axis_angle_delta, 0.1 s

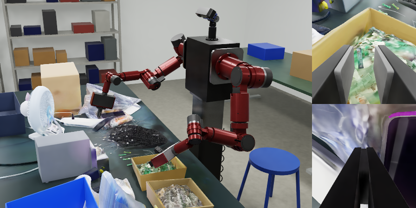R 588 -432 38, 31 0 -95, -95 -1 -31, 0. L 484 382 95, 43 -64 -64, -83 -56 1, 21. Camera 945 1676 884, -32 -88 -34, -94 34 0

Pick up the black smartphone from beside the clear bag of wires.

right position: 0.0 0.0 -0.2; rotation: 0.36 0.92 0.14 0.1
left position: -0.2 0.7 3.3; rotation: 0.05 -0.03 -1.00 10.4; gripper: 2.1
